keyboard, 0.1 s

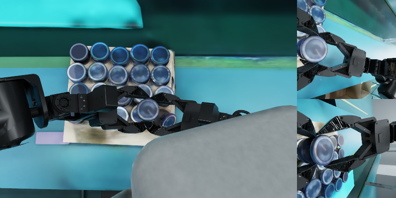R -6 757 115, -90 38 22, 24 0 97, 58. L 0 722 113, 79 61 7, 9 0 -100, 61. Camera 948, 0 98 19, 100 0 0

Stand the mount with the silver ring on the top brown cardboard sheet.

R> d1 f1 x18 L> x21
